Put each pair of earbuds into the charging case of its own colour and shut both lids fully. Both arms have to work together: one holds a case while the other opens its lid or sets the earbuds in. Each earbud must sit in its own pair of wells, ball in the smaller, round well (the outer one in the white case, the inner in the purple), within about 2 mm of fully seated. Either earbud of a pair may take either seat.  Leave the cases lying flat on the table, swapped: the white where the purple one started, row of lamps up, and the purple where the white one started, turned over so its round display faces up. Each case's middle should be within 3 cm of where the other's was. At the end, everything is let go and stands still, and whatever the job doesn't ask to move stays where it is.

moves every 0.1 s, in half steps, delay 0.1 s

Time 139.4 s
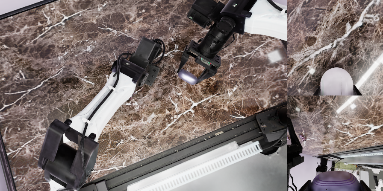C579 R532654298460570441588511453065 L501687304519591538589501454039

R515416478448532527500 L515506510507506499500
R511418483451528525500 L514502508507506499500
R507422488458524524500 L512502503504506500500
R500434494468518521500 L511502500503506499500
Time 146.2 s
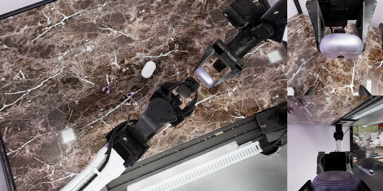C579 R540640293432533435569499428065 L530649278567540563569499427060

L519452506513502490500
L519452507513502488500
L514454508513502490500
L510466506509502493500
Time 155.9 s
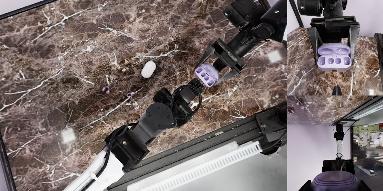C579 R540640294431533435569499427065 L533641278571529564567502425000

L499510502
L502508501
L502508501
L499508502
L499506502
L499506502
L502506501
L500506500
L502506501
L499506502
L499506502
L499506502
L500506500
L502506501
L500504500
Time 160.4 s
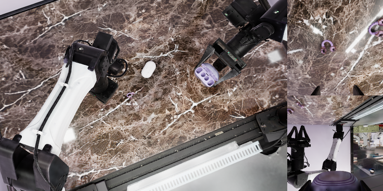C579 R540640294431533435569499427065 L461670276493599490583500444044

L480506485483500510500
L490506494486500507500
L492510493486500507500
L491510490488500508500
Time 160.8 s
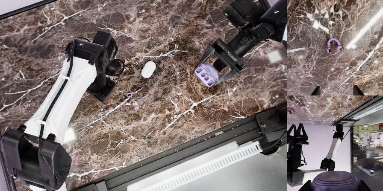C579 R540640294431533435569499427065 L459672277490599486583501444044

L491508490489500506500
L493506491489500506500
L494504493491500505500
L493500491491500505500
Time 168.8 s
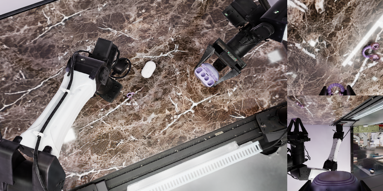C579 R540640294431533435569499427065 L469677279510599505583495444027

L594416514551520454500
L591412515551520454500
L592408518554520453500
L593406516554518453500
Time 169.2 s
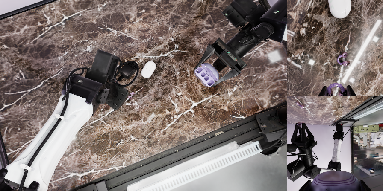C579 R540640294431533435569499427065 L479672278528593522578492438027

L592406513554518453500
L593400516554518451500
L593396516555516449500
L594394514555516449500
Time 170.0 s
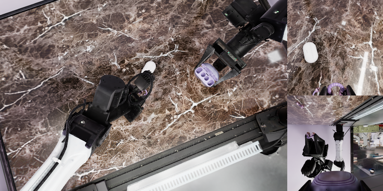C579 R540640294431533435569499427065 L500661278560564548566493426027

L589374508558516448500
L588370505560518447500
L585366502560516447500
L584366499561516445500
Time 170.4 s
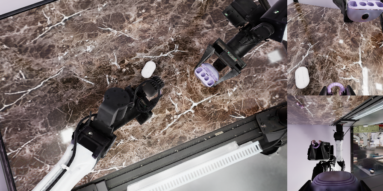C579 R540640294431533435569499427065 L511654278573542554561496421027

L582372499560516447500
L569396506547514459500
L552418510534510469500
L539428511526508478500
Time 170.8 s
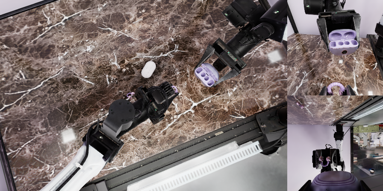C579 R540640294431533435569499427065 L522645279581517556556501417027

L534432512523506481500
L536434512522506483500
L538432513519506484500
L537430515519506484500
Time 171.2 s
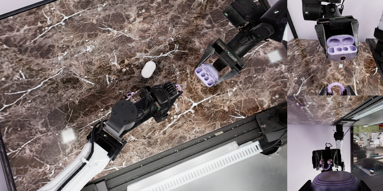C579 R540640294431533435569499427065 L525644280583512555555502417027

L531432515519504486500
L525436512519504486500
L520442508516504487500
L519442507515504489500
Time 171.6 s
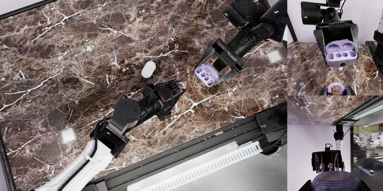C579 R540640294431533435569499427065 L527643281583509555555503416027

L519442506515504489500
L519442506515504489500
L517448505515504491500
L511468500509502493500
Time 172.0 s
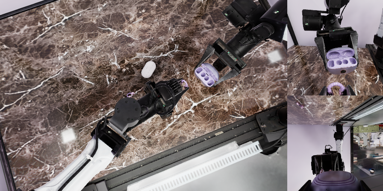C579 R540640294431533435569499427065 L528638283584505555554504416027

L504490500
hold
L500508500
L498506499
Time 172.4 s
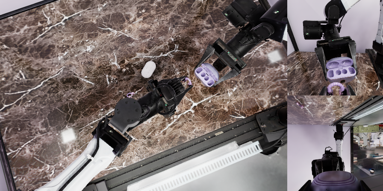C579 R540640294431533435569499427065 L530635283584501554554506416027

L498504499
L498504499
L498504499
L498504499
L498504499
L498504499
L498504499
L498504499
L498504499
L498504499
L498504499
L498504499
L498504499
hold
L513502510
L527500519499502502500
L540498529501504503500
L548492537
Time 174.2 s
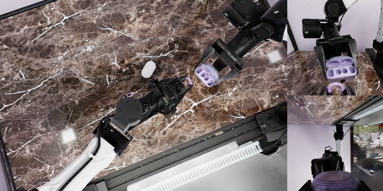C579 R540640294431533435569499427065 L531636284584502554554505416027

L537488526
L534490522
L529492518504504501500
L532492522
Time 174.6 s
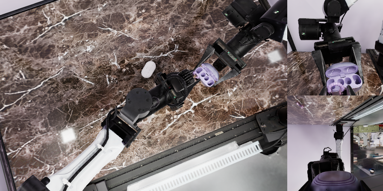C579 R540640294431533435569499427065 L536636288585502553553505415027

L526494517
L522498511
L517502507
L515502506
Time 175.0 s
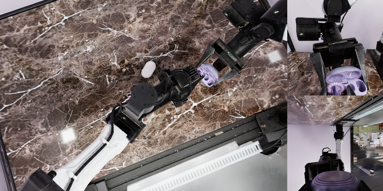C579 R540640294431533435569499427065 L538637290585503552552505415027

L514502508504502500500
L512500507507502499500
L512500507507502499500
L510498506507502499500
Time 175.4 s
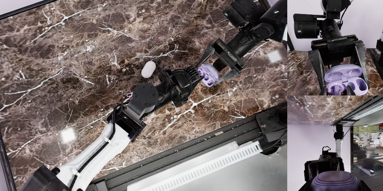C579 R540640294431533435569499427065 L539639290585503552552505415027

L510498506
L509498504
L509498504
L509498504
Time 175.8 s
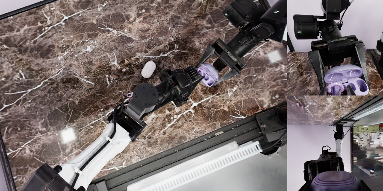C579 R540640294431533435569499427065 L539639290585502552552505415027

L509498504
L506498502
L504496501
hold
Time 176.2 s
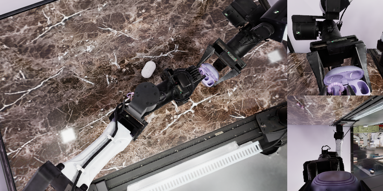C579 R540640294431533435569499427065 L540639291586502551551506414027

hold
hold
hold
hold
L500496500500500500514
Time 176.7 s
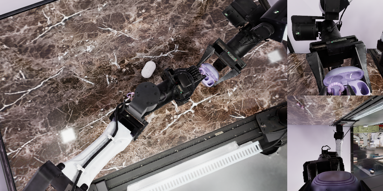C579 R540640294431533435569499427065 L540639291586501551551507414027

L500498500500500500506
hold
L498500499498500499495
hold
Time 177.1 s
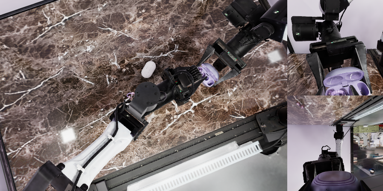C579 R540640294431533435569499427065 L540639291586501551551507414034

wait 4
L495486496499500502500
L490472492
L475472477500506517500
L460474465498510532500
L446478459500516543500
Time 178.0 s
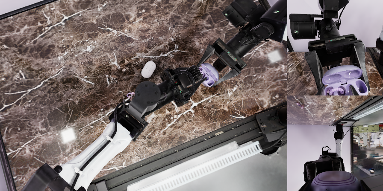C579 R540640294431533435569499427065 L539639289587506550549507413034

L437486459502518548500
L432512477500518554500
L431534485498518558500
L431550489496520559500
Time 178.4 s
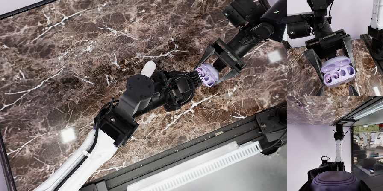C579 R540640294431533435569499427065 L531636285587523543540517410034

L428556491496520559500
L426552492497522557500
L427552494497522557500
L428558492496524559500
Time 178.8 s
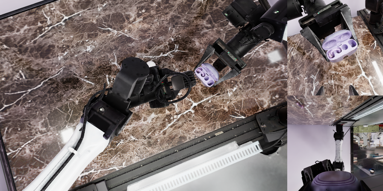C579 R540640294431533435569499427065 L521641286581545536527525407034

L428572492493522560500
L423582493490522563500
L418584495489520565500
L416578499492518563500
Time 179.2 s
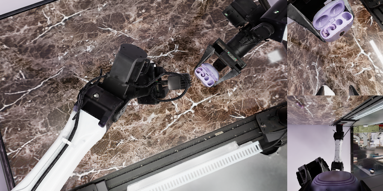C579 R540640294431533435569499427065 L512645287571564528510530405034

L413572497492518563500
L412572495492518563500
L411568496492518563500
L408566498492518563500
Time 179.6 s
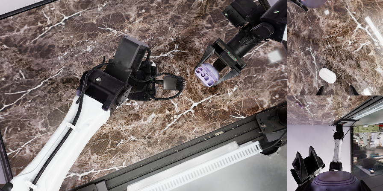C579 R540640294431533435569499427065 L503652288554581522494530405034

L406566497492518563500
L406562497492518563500
L405560496491518565500
L404558498491518565500
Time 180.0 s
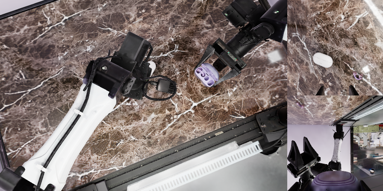C579 R540640294431533435569499427065 L493658290533593518479526406034

L404556498491518565500
L405554496489518565500
L406552497489518565500
L411548496490520563500
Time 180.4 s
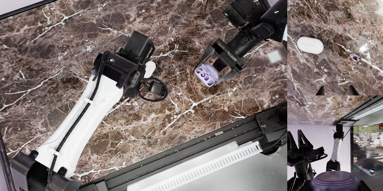C579 R540640294431533435569499427065 L483664292509598515466517408034

L417544492491518559500
L428532491492516551500
L450528486493512538500
L467530480491508529500
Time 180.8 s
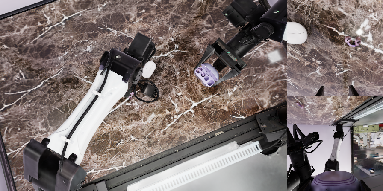C579 R540640294431533435569499427065 L475667294490598515457509410034

L480534475489506522500
L483538472488506519500
L483538472489504517500
L482538471489502517500
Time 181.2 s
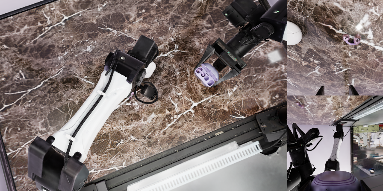C579 R540640294431533435569499427065 L474669294485598515454507411034

L483540472489502517500
L483538474490502515500
L482534475490500515500
L479528477490500513500
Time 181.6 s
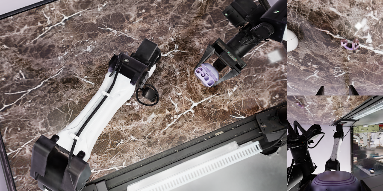C579 R540640294431533435569499427065 L475671293484598515453506412034

L479524478490500513500
L479522478490500513500
L477522478490500513500
L479520478491500511500
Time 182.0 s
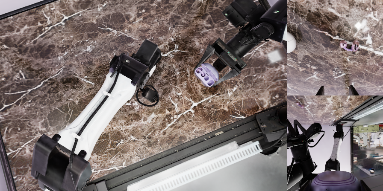C579 R540640294431533435569499427065 L475672293483597514453505412034

L485514483494500509500
L491506490496500505500
L496500494
L497498497
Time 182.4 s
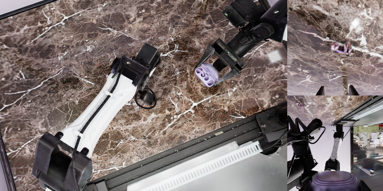C579 R540640294431533435569499427065 L473674291479597512453501412034

hold
hold
hold
hold
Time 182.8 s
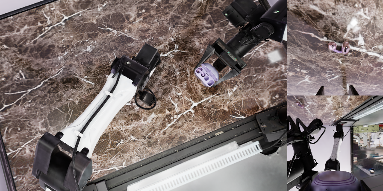C579 R540640294431533435569499427065 L473674291478597511453500412034

hold
L517510490500504500512
L532522479500506500512
L532522479500506500508
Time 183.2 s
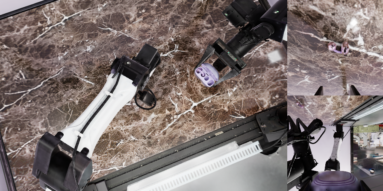C579 R540640294431533435569499427065 L473674290478597511452499412041

L537526478503508499500
L533526487505506498500
L528526490506504496500
L525518497506504496500
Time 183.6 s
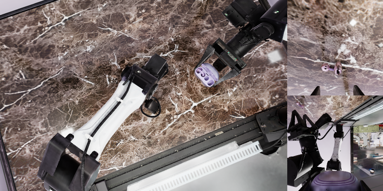C579 R540640294431533435569499427065 L478678286477597510448497415045

L521516502506502496500
L515516506506500496500
L511520504
L510524502
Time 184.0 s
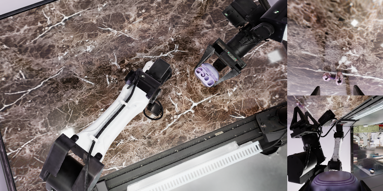C579 R540640294431533435569499427065 L480680285478597512447498415045

L512526503
L512524503
L511520504
L509514506
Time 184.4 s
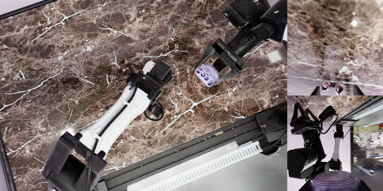C579 R540640294431533435569499427065 L480683284478597511447498415045

L509510506
L507506505
L505506504
L506506502
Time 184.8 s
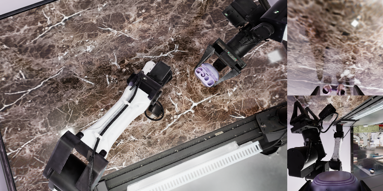C579 R540640294431533435569499427065 L481684284478597512447499415045

L505506504
L504506501
L504504501
hold
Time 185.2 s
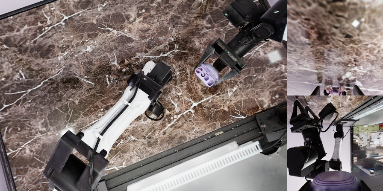C579 R540640294431533435569499427065 L481685285479597513447499415045

hold
hold
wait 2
L500498500500500500495
L500498500500500500495
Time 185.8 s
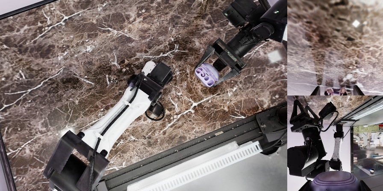C579 R540640294431533435569499427065 L481685285479597513447500415044

L500498500500500500495
L500498500500500500495
L500498500500500500495
L500498500500500500495
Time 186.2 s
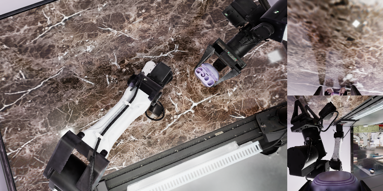C579 R540640294431533435569499427065 L481685285479597513447500415037

L500498500500500500495
L500498500500500500495
L500498500500500500495
L500498500500500500495
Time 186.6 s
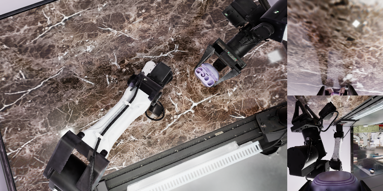C579 R540640294431533435569499427065 L481685285479597513447500415031

L500498500500500500495
L500500500500500500495
L500498500500500500495
L500498500500500500495
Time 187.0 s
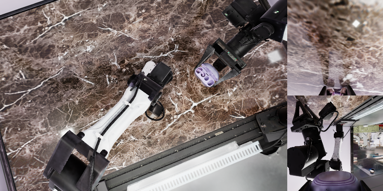C579 R540640294431533435569499427065 L481685285479597513447500415027

L500498500500500500508
hold
hold
hold
